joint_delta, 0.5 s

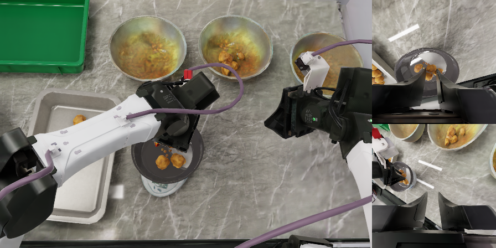R joints -8 71 55 -40 -33 -14, 293 -260 161, 54 48 -69, 38 -87 -31, 29. L joints -53 120 99 -53 -5 -30, 266 -49 74, 23 -16 -96, -38 -92 6, 27. Camera 3 -10 848, 37 -8 -93, -2 -100 8

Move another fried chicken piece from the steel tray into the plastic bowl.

R500500500500500500501 L497506491516503512498
